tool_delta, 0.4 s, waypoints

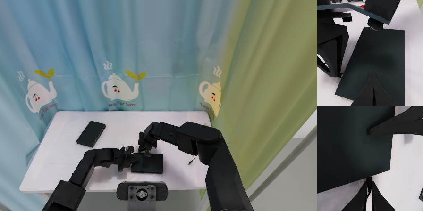R -74 879 567, -50 86 -11, -87 -50 4, 7. L -85 865 491, 81 54 21, 20 8 -98, 0. Camera 901, 2 70 72, 100 -3 0

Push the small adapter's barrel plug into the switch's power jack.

R515499512500504500493 L473512504497494496500
